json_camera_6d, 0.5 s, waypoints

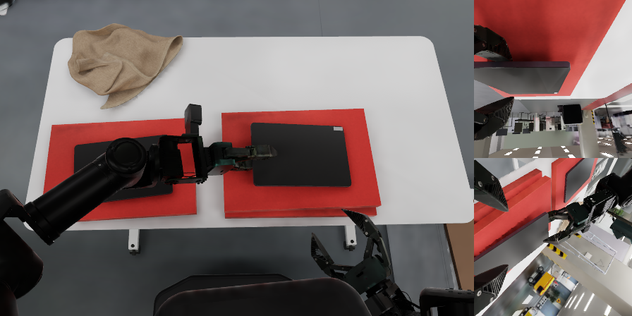R 194 132 742, -50 -73 47, 67 -67 -33, 85. L 82 1 822, 89 -1 46, 43 -31 -85, 56. Camera 884, 2 -33 -95
{"right": {"position": [0.194, 0.132, 0.742], "rotation": [-0.557, -0.148, -0.817, 0.667, -0.667, -0.333], "gripper": 0.085}, "left": {"position": [0.082, 0.001, 0.822], "rotation": [-0.157, -0.949, 0.273, 0.431, -0.315, -0.846], "gripper": 0.056}}

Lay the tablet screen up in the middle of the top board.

{"right": {"position": [0.194, 0.119, 0.742], "rotation": [-0.414, -0.288, -0.863, 0.694, -0.714, -0.095], "gripper": 0.085}, "left": {"position": [0.091, 0.000, 0.831], "rotation": [-0.137, -0.961, 0.240, 0.626, -0.272, -0.731], "gripper": 0.095}}
